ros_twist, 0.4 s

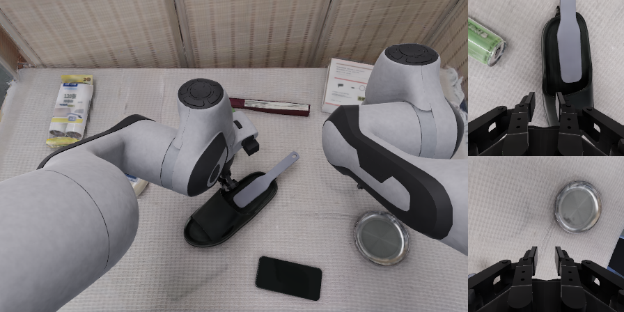R 475 -270 173, -21 -8 -97, -93 -29 23, 24. L 493 41 121, -6 -5 -100, -84 -53 7, 28. Camera 226 -1 861, 40 1 -92, 0 -100 -1

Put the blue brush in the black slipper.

right_twist: {linear: {x: -0.001, y: 0.001, z: -0.001}, angular: {x: 0.00, y: 0.00, z: 0.00}}
right_gripper: {position: 0.024}
left_twist: {linear: {x: 0.003, y: -0.004, z: -0.029}, angular: {x: 0.01, y: 0.01, z: 0.02}}
left_gripper: {position: 0.028}
